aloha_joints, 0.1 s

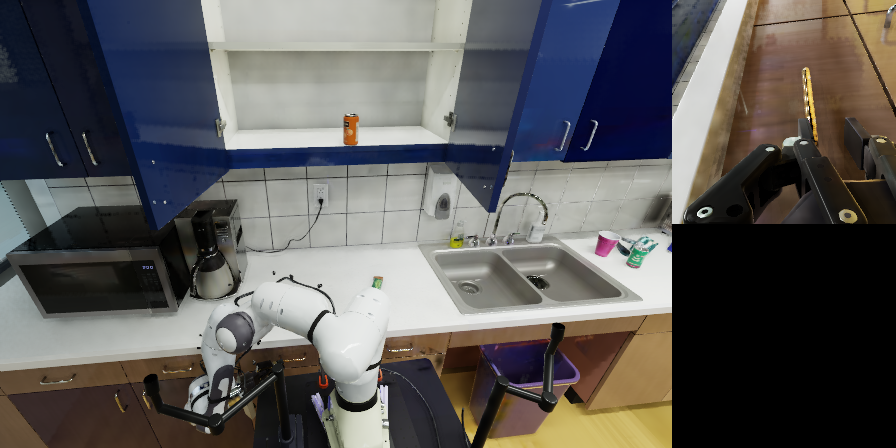R joints 56 92 14 -72 -63 66 85, 321 229 55, 42 -91 6, 10 -3 -99, 29. Camera -518 126 1120, 87 -12 -47, -14 -99 0
[0.985, 1.609, 0.240, -1.251, -1.091, 1.158, 1.481, 0.33]

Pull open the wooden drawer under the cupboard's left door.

[0.967, 1.525, 0.215, -1.394, -1.093, 1.223, 1.529, 0.00]
